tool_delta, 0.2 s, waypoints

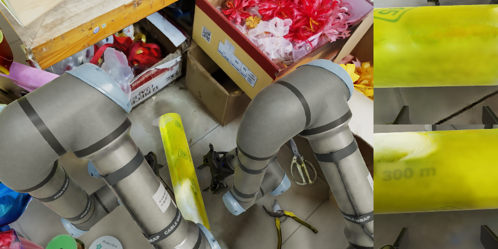R 92 1068 347, -60 79 -14, -21 1 98, 87. L -53 1068 353, 61 78 13, 21 0 -98, 87. Camera 1088, 3 88 48, 100 -3 0

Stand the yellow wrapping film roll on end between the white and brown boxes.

R511517513502502497499 L511520514502501497500
